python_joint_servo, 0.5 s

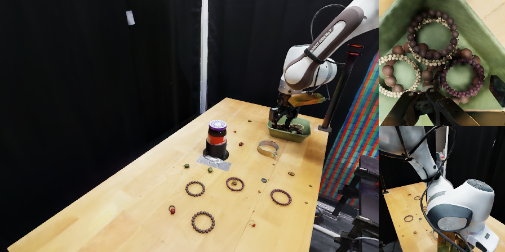R joints -16 26 -4 -126 7 152 8, 516 -197 39, 0 0 -100, 56 83 0, 68. Camera 357 658 484, 55 -67 -50, -78 -63 -1
arm.servo_j([-0.280, 0.447, -0.073, -2.194, 0.116, 2.653, 0.133])
arm.gripper.move(0.068)

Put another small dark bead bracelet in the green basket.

arm.servo_j([-0.209, 0.273, -0.077, -2.307, 0.080, 2.594, 0.228])
arm.gripper.move(0.075)
